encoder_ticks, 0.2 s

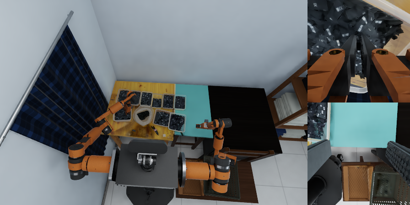R joints 122 -66 -84 -116 29 133 9, 377 -405 215, 25 0 -97, -3 -100 0, 73. L joints -130 -92 145 -58 -27 100 16, 521 269 67, -13 22 -97, -88 -48 1, 6. Camera -105 -35 1535, 46 3 -89, 6 -100 0
3433,1299,1090,728,2379,3560,2154,73,570,999,3697,1392,1741,3184,2231,6

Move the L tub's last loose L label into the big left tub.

3433,1299,1090,728,2379,3560,2154,73,576,994,3686,1396,1755,3185,2238,42
